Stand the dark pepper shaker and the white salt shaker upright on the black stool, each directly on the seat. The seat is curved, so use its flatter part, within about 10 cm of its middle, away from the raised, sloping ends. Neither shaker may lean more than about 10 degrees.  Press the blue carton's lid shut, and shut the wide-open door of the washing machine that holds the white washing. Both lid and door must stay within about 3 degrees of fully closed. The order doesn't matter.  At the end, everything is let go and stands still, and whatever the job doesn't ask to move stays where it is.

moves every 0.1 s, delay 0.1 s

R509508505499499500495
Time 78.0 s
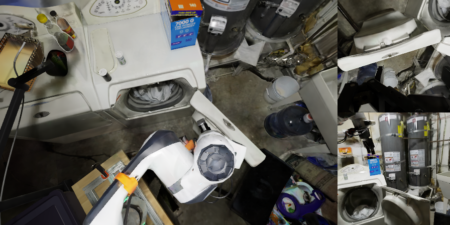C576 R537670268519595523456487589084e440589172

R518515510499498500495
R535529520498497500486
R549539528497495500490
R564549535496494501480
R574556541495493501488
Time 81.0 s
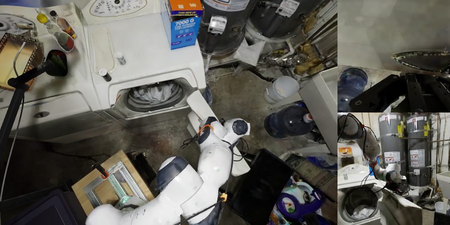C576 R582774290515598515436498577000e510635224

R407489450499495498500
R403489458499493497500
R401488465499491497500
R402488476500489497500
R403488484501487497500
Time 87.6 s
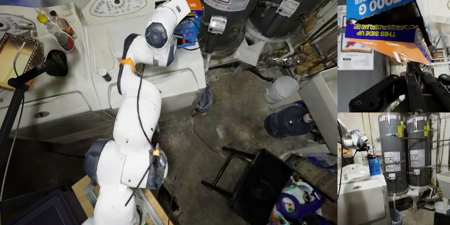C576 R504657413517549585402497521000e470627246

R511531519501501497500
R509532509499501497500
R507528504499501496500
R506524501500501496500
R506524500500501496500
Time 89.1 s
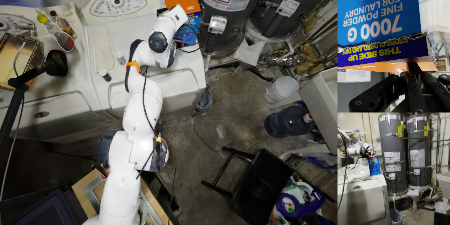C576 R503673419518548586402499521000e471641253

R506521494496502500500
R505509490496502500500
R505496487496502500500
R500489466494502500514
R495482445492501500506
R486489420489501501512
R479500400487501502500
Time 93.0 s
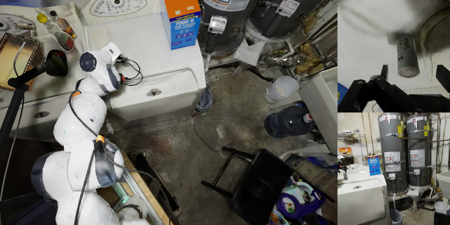C576 R428722382504584554400501506071e441621243

R498534530
R497525526
R497513520501498502500
R498504514501498502500
R498499509
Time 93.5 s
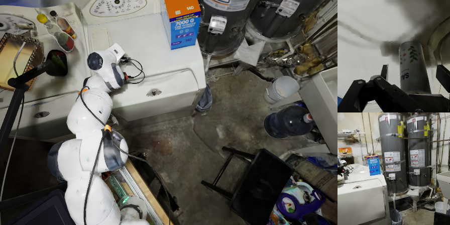C576 R428732389504584554400501506071e441631250

R499498505
R498498503
R498499502
R499500502
hold
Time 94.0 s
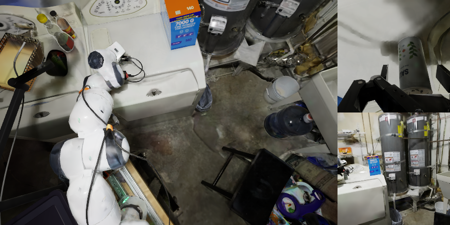C576 R427731390503584554400500505071e442632251

hold
hold
hold
hold
hold
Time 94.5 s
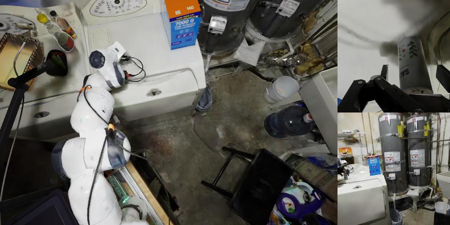C576 R427731390502584554400500504071e442633251

R500499500500500500463
R500500499500500499463
R500500499500500499465
R500500499500500499475
R500500499500500499484
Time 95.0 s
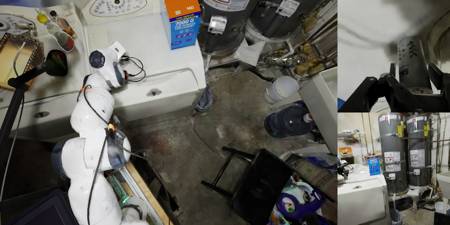C576 R427731390502584554400500504042e442633251

R500500499500500499492
R500500499500500499492
R500500499500500499492
hold
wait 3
R501488495
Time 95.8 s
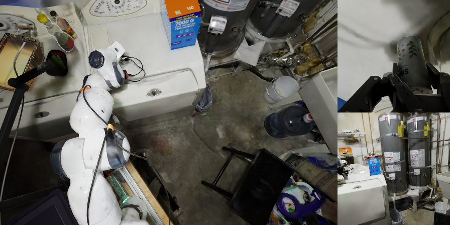C576 R427731390503584554400500504042e442632251

R501476490
R516461480500503500490
R532449469500505500490
R559457460500509501490
R579469454499512501490
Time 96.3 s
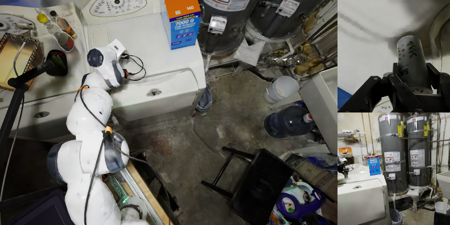C576 R433722388505583555400502507042e444627248

R591483452499514502490
R594492453500514502490
R591495456501514503490
R587495457501513503490
R584494459502513503490
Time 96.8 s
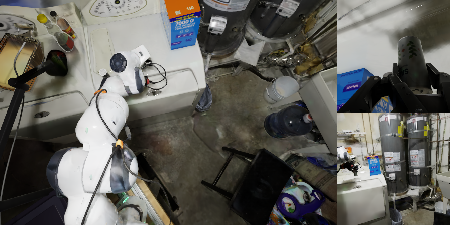C576 R471720375516585551403503525042e453616241

R583492460502513503490
R582493459503513503490
R581494458503513502490
R580496455503512502490
R579498454503512502490
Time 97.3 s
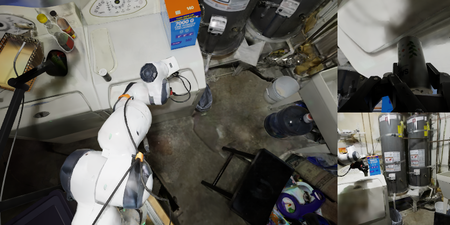C576 R506720362524585547410502543042e463613236

R577500452503512502490
R576501450503512501490
R574503448503512501490
R573505447503512501490
R571507446503512501490
